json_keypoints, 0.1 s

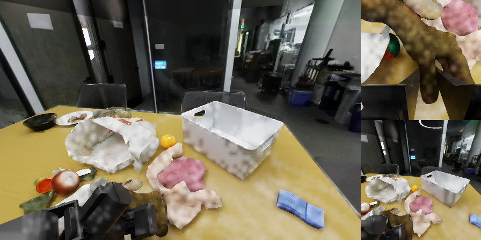R 282 -112 50, 65 -3 -76, 37 -86 35, 21. Camera 118 -322 480, 82 33 -46, 36 -93 -3
{"arm": {"points": [204.9, -108.2, 141.3, 274.9, -94.2, 42.7, 289.9, -129.7, 56.9]}}

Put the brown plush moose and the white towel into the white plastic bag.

{"arm": {"points": [205.0, -108.5, 156.4, 278.8, -103.5, 61.4, 286.1, -120.8, 68.3]}}
